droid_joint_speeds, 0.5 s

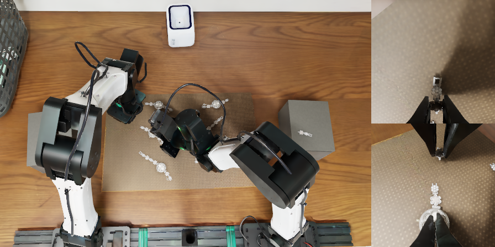R joints 42 114 41 36 -17 -11, 300 86 22, 39 73 -57, 88 -47 0, 2. L joints -14 118 80 -55 0 -72, 352 162 26, -4 1 -100, 85 -52 -4, 11. Camera -8 32 903, 36 -4 -93, -3 -100 3

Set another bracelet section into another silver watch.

[0.00, 0.00, 0.00, 0.00, 0.00, 0.00, 0.98, -0.05, -0.04, -0.09, 0.08, 0.01, -0.06, 0.93]
